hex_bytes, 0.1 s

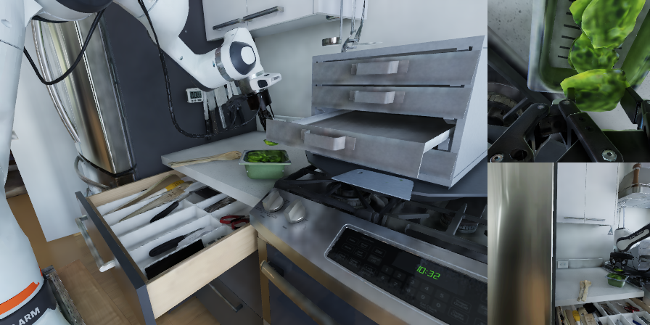R 82 215 819, 28 96 1, -7 1 100, 50. Camera 339, -2 33 94, 100 7 0

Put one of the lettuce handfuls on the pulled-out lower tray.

80373770C7E97F47B96E1
